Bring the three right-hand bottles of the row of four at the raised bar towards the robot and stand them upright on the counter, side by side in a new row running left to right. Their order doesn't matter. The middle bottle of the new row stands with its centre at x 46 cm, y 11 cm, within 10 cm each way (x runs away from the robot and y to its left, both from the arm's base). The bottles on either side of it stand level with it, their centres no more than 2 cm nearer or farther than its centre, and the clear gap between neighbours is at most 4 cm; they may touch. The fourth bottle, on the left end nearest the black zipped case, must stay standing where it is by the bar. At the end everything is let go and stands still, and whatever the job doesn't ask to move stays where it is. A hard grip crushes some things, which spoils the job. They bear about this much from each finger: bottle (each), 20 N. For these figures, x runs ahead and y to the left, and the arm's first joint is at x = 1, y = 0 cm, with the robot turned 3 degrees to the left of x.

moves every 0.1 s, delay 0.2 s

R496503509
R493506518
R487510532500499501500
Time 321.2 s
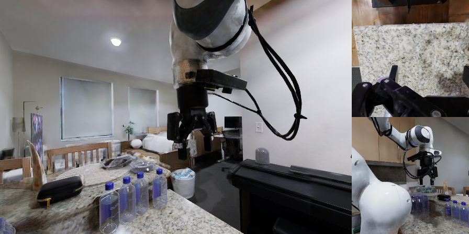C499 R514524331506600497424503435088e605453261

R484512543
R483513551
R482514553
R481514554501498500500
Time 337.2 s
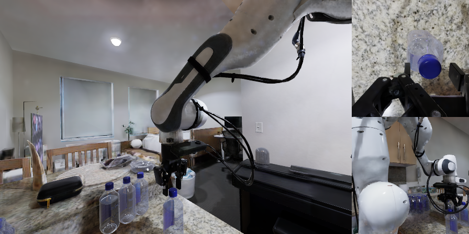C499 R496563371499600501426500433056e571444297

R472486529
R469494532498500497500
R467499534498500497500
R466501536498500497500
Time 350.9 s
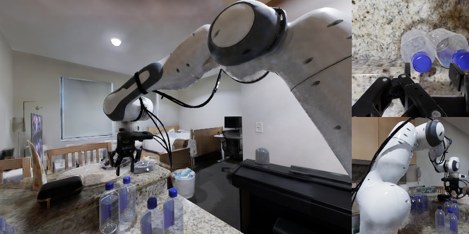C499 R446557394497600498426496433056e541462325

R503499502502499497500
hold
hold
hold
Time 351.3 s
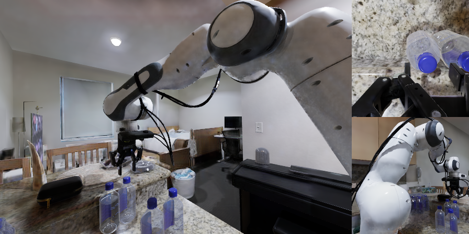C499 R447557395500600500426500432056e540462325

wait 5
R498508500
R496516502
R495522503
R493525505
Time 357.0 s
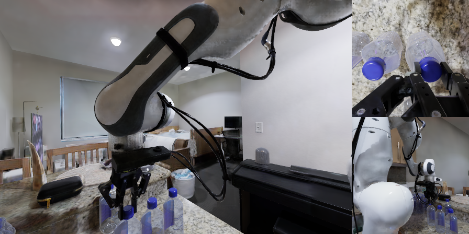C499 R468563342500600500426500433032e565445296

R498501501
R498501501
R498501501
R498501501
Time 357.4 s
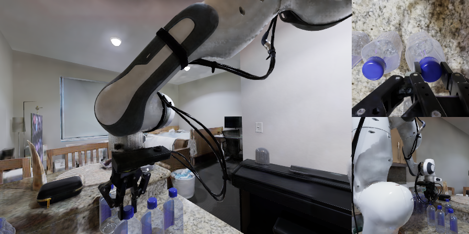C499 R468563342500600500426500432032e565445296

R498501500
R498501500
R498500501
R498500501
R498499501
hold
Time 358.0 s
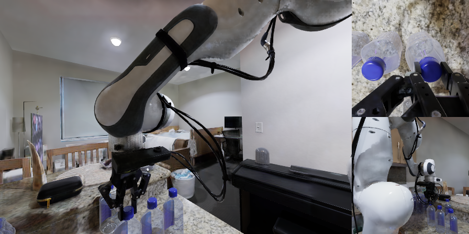C499 R467563342500600500426500432032e564445296

hold
hold
hold
hold
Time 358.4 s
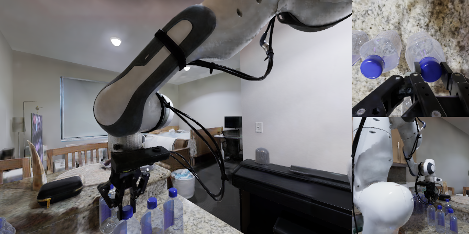C499 R467563342500600500426500432032e564445297

R501504499
R500508499
R500509499
R500510499
R500508499
R500506500
R501504500501500500524
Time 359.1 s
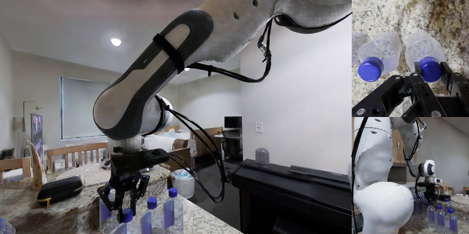C499 R467565342501600499426500432032e563445297

R501503500501500500524
R501495500501500500522
R501488500501500501513
R501473500501500500536
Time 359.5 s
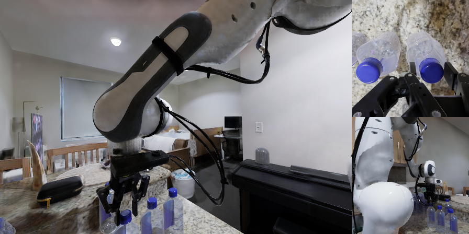C499 R467566342501600499426500432052e562445297

R502459499501500500532
R505451498500501499529
R507447497500500499520
R508454496500500499511
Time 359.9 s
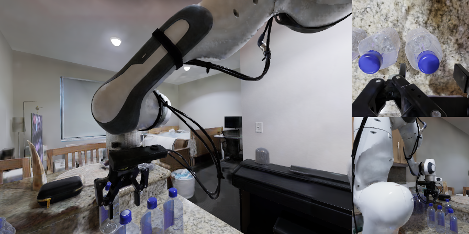C499 R465561342500600500426500432072e564445296

R508462497
R509477497
R508488497
R508495498
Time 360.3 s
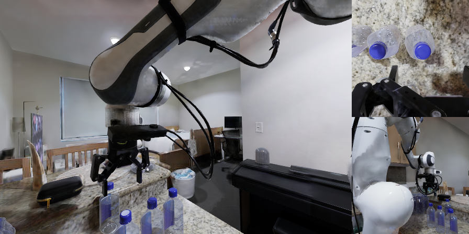C499 R465548342499600501426499432088e568444293

R508498498
R508498498
R508498498
R506497498
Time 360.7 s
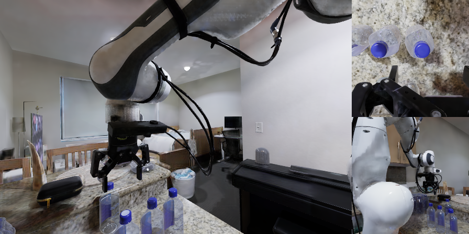C499 R465546342499600500426500432088e569444292

R505497499
R503497500
R502498500
hold
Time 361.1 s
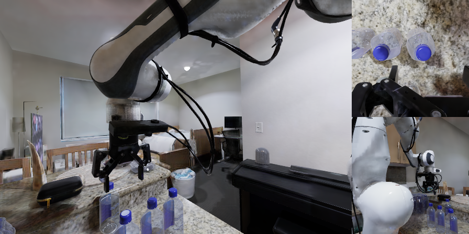C499 R466546341500600500426500432088e569444292

hold
hold
hold
hold
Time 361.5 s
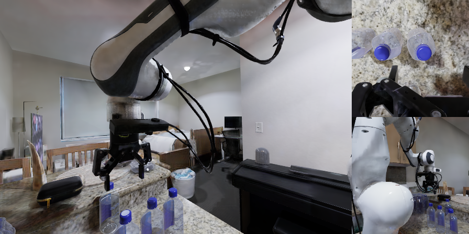C499 R467545342500600500426500433088e570444292

R500502499
R500502499
hold
hold
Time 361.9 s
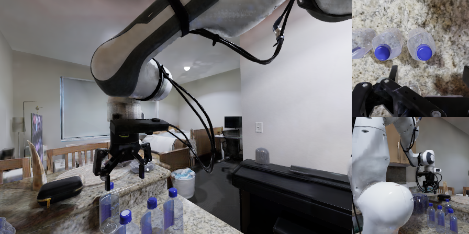C499 R467545342500600500426500433088e570444292

hold
hold
hold
hold
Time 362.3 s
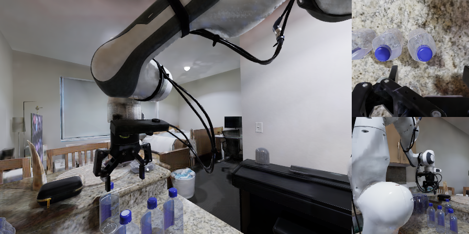C499 R467545342501600500426500433088e570444292

hold
hold
hold
hold
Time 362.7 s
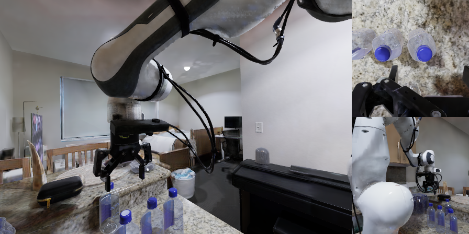C499 R467545341501600500426500433088e570444292

done
